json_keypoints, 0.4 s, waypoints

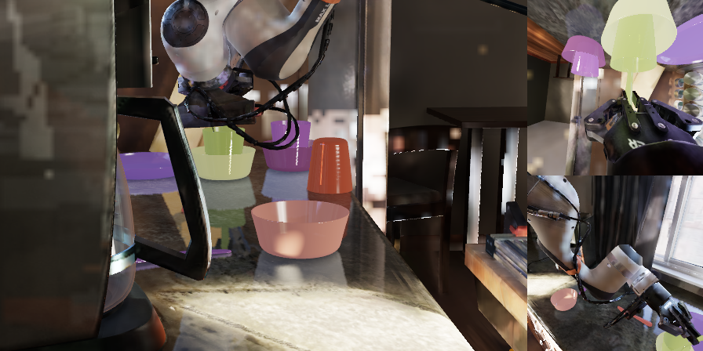R 524 -426 141, -12 -91 -40, 99 -11 -6, 19. Camera 479 1007 271, -2 -98 -19, -100 2 0
{"arm": {"points": [538.6, -316.9, 189.4, 504.6, -423.9, 142.7, 543.4, -428.0, 140.2]}}

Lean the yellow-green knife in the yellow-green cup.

{"arm": {"points": [536.4, -317.8, 187.5, 492.4, -422.9, 137.8, 557.5, -427.9, 133.8]}}
